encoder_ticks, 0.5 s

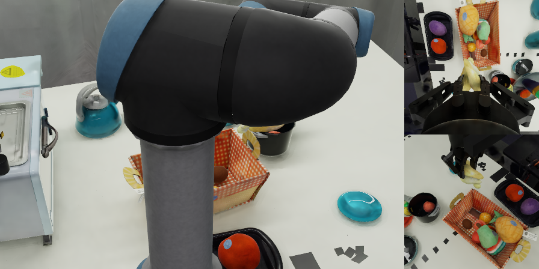R joints -216 -90 109 -109 -90 -124, 459 -166 251, 0 0 -100, 100 -3 0, 37. Camera -411 234 915, 76 -24 -61, -30 -95 0
-407,1024,3293,805,1023,639,37

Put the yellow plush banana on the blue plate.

-526,1153,3301,705,938,427,0
